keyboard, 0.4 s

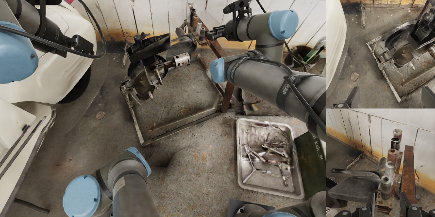R 176 470 640, -44 53 72, 85 0 52, 40. L -279 342 393, 9 89 45, 99 -2 -14, 88. Camera 944, -6 87 49, 100 7 0

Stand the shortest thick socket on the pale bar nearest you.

R> d26 r45 s42 k6 l4
